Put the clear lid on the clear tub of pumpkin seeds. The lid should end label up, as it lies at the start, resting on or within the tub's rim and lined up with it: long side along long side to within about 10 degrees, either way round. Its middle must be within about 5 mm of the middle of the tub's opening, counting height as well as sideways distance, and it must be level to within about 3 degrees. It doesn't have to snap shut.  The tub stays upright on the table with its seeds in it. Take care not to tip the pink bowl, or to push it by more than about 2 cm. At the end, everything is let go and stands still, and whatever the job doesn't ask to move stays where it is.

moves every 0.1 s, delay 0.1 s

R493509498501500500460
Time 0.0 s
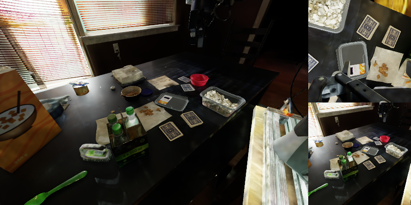C536 R542532380496595468443472423088e613432309

R487519497502499500460
R479531495504499500460
R473539492505499499466
R471542491506499499476
R471542491507499499486
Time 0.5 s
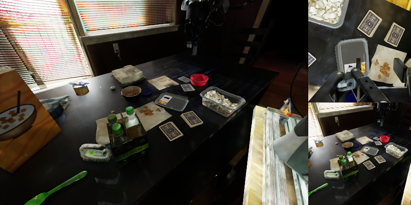C536 R537539379497596472445475420050e610432310

R472542492507500499500
R475540493507500500500
R476541494508500500500
R477542494508500499500
R479541494508500499500
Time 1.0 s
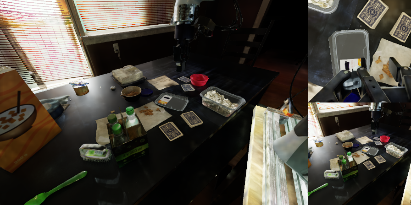C536 R527554376498598480447482417041e602433313

R480543495509499499500
R481544496509499499500
R482544496509499499500
R484545497508499499500
R485546497508499499500
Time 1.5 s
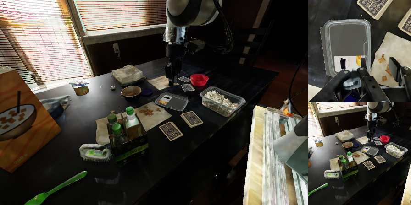C536 R519570374498599490449490414041e593436317

R486545498508499499500
R489542498507500499500
R492537499505500499500
R494530499504500500500
R496524501503500500500
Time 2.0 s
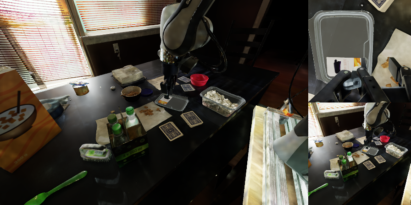C536 R515586372499600497451497413041e582441321

R496516501
R497513501
R496510500
R496510501
R496510501
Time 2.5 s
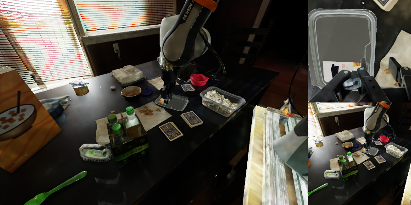C536 R515592372500600498452498412041e578444323

R496511501
R496511501
R496509501
R496506501
R496503501
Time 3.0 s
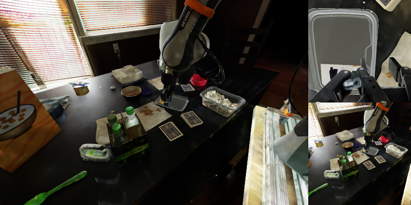C536 R515595372500600499452499412041e576445324

R496501501
R496501501
R497501500
R498501500
hold
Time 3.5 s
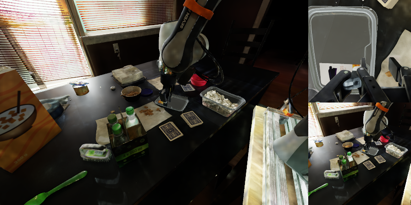C536 R514596372499600499451499413041e575445324

hold
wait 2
R501503501
R501506500
R500507500
R500509500
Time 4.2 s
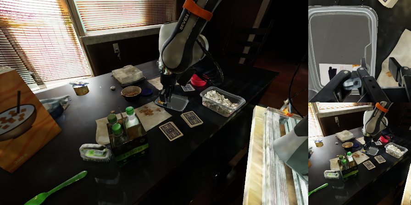C536 R514597373499600499451499413041e575446324

R500510500
R500509500
R499509500
R499509500
R499508500
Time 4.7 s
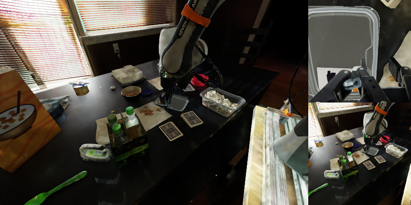C536 R514600373500600500451500413041e573448326

R499508500
R499508500
R499508500
R499507500
R499507500
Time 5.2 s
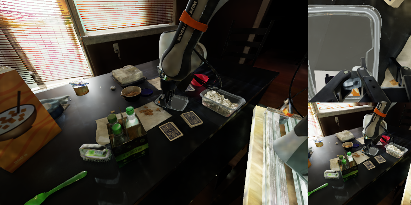C536 R514603373500600500451500413041e571449327

R499507500
R500509500
R500511499
R500500500
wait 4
R501499500
R501498500
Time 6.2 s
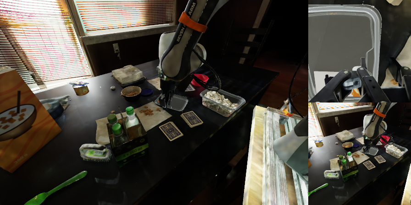C536 R513603373499600500450499413041e571450327

R501498500500500499460
R501498500500500499460
R501498499500499499462
R502499498499499499472
R503499497499499499483
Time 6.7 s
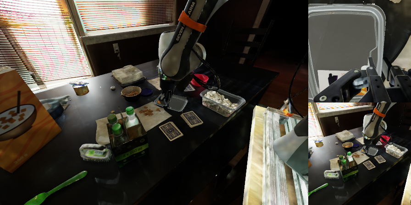C536 R513603374499600500450499414013e571450327

R503500497499499499492
R503500497499499499493
R503499497499499499493
R503499497
R503499497
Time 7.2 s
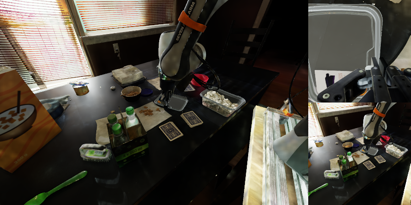C536 R513603374499600500450499413007e571450327

R503499497
R503499498
R502491498
R502484498
R501468499
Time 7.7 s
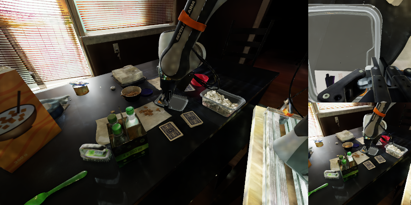C536 R514602373500600499451499413007e572449326

R499453502
R499436503
R500425503502501502493
R501441503503501501493
R503461503504501501493
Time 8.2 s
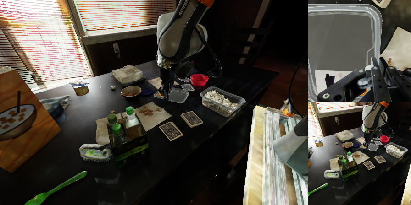C536 R513587372500600496451497413007e579443322

R505482502504502500493
R505495503504502500493
R503499504504502500493
R501498506504502500493
R499496507504502501493
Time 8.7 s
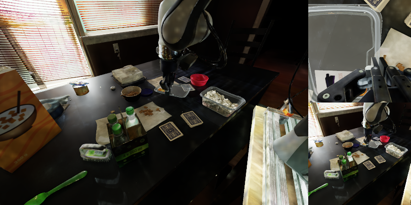C536 R514581371501600497452497413007e585439319

R498496506503502501493
R497497504
R498498502
hold
hold
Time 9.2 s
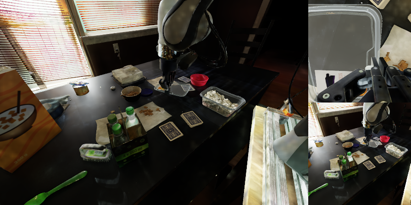C536 R514580373500600499450500413007e585439318

hold
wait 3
R512495498500501500493
R524491495500503500493
R538489493500506500493
R546488490500508501493
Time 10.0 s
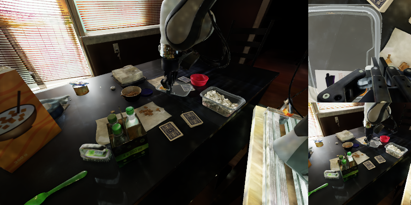C536 R517579373501600500448500414007e587438318

R550488489500509501493
R539490490500507501493
R539491490501508501493
R540493491501509501493
R546494492501511501493
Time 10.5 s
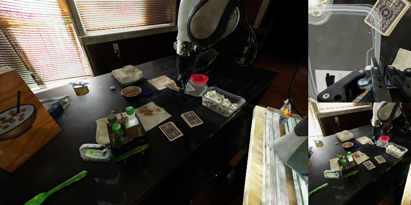C536 R532577369501600500440500420007e599434313

R538495495501509501493
R539495495501509501493
R541496495501509501493
R545497494501511501493
R537496497501509502493
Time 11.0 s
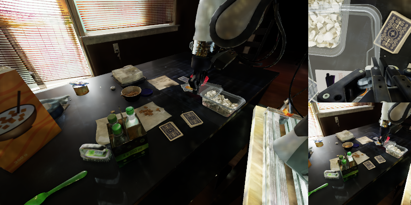C536 R547577366501600500431501427007e609432309

R535497497501508502493
R531497498501507502493
R530498499501506501493
R527498500501505501493
R520497502501504501493
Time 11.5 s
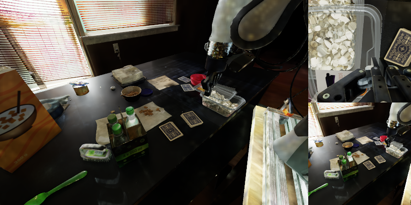C536 R559578363501600500425500433007e618431305

R516497503501504501493
R514497504501503501493
R513498505501503500493
R513499506502503500493
R513499506502503500493
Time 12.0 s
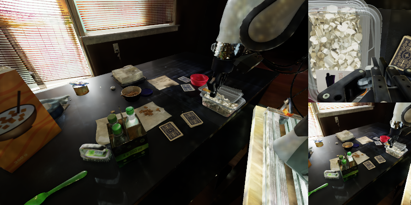C536 R564579362500600499423500436007e622431303

R513499506501503500493
R512498506
R509497507
R506496508
R505496508
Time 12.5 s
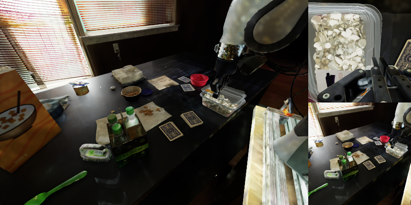C536 R567579361501600500422500437007e623432302

R504496508
R504497507
R502497505
R501498503
hold
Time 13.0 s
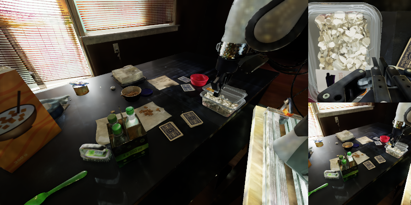C536 R569579363500600501421500439007e623432301

hold
hold
hold
hold
R502506500501499499493
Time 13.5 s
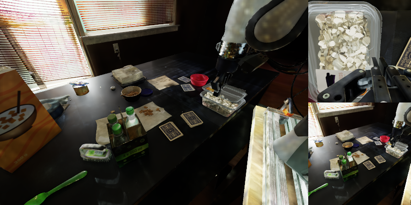C536 R568578363500600501421501438007e623432301

R503510500501499498493
R504512500
R503514499
R501516499
R500514499
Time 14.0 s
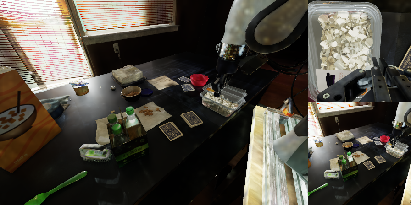C536 R570580363502600502423502437007e622431301

R500514499
R499514499
R499513499
R499513499
R500510499
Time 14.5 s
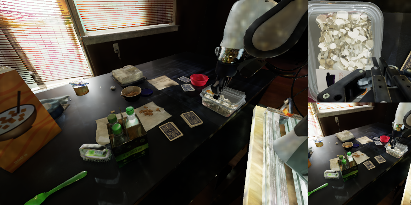C536 R570583363502600501423502436007e619431304

R499508499
R499506500
R499505500
R499505500
R499505500
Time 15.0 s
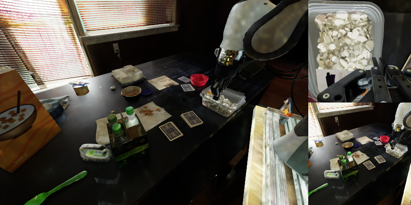C536 R570584363502600502423502436007e617431306

R500504499
R500503499
hold
hold
hold
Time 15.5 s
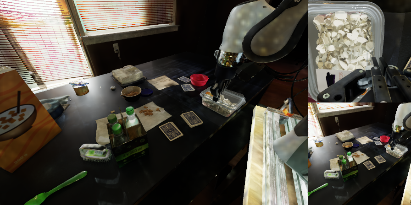C536 R570585363502600502422503437007e616431307

hold
hold
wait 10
R500499500500500500514
R500499499500500500510
R500499499500500499510
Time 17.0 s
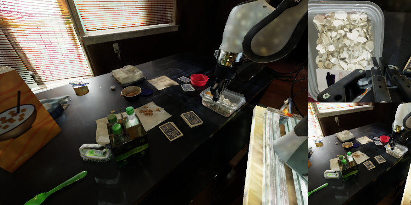C536 R569585363502600502422503437012e616431307

hold
hold
hold
hold
hold
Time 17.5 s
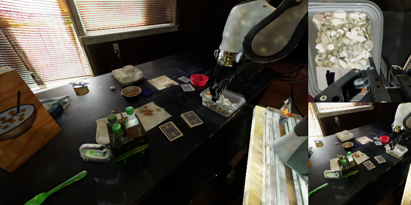C536 R569585363502600502422503437017e616431306

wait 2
R501493500
R501486501
R500468502500500500536
R499452502501500501536
R498438503501500502540
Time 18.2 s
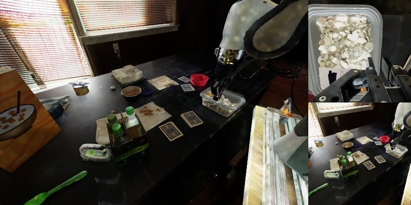C536 R570581363504600501422504437024e620432303

R497430502501500503540
R497447500501500503540
R496467498500500503540
R496486496499500503531
R496498495498500502521
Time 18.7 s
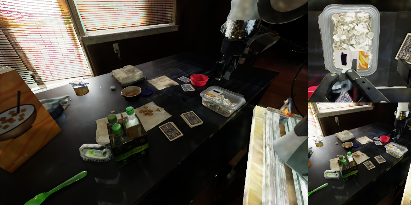C536 R570562364504600504422505438072e637435287

R496503496498500502512
R496504496
R496503498
R496502500
R497501501
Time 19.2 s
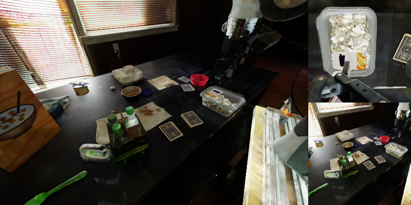C536 R570562363503600503421504439088e638436286

R498501502
R498501503
R498501503
R499500503
R499500503
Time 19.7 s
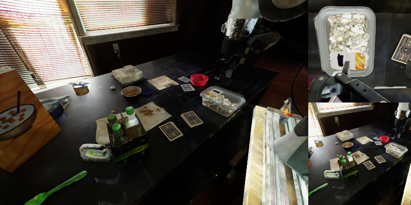C536 R570562363502600502422503438088e637435286

R500500502
hold
hold
hold
hold
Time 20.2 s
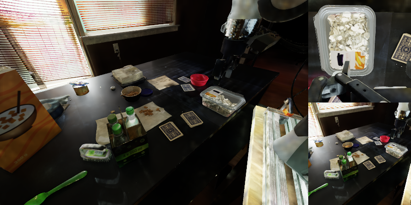C536 R569563363502600502422503438088e637435287

hold
hold
hold
hold
hold
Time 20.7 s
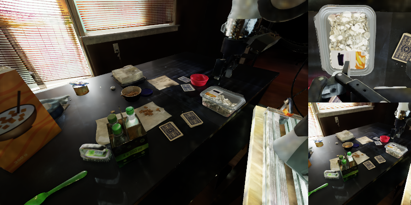C536 R569563363502600503422503438088e637435287

hold
hold
hold
hold
hold
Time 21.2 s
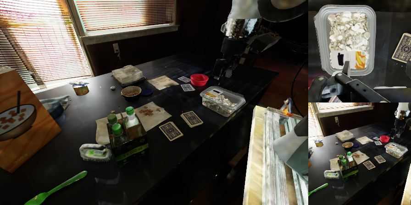C536 R569563363502600503422503438088e637435287

done
